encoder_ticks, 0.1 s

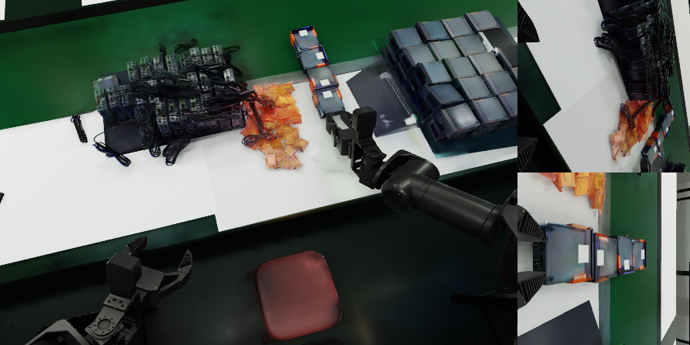R joints -68 -47 95 -76 -91 -4 -28, 694 -296 21, 90 0 -45, 0 -100 0, 32. L joints -79 92 -97 -140 84 18 21, 426 205 122, 71 -43 -56, -51 -86 0, 94. Camera 235 50 885, 37 -9 -92, -24 -97 0
1272,1512,3127,1183,1009,2000,1731,32,1144,3095,945,450,3001,2256,2282,94

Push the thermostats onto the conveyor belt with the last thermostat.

1265,1545,3123,1239,1002,2010,1752,31,1144,3095,945,450,3001,2256,2282,94
